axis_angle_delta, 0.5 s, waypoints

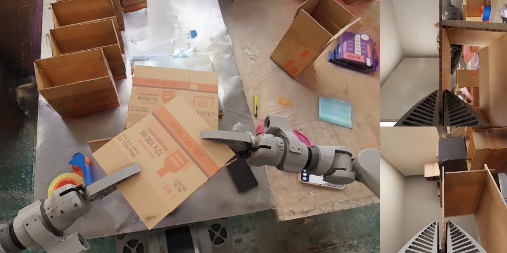R 444 -80 330, 33 94 6, -4 7 -100, 11. L 386 95 342, 37 -93 5, 3 -4 -100, 4. Camera 255 49 903, 36 -15 -92, -17 -98 9

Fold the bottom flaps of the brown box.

right position: -0.1 -0.1 -0.1; gripper: 0.1
left position: 0.0 0.0 0.0; gripper: 0.1
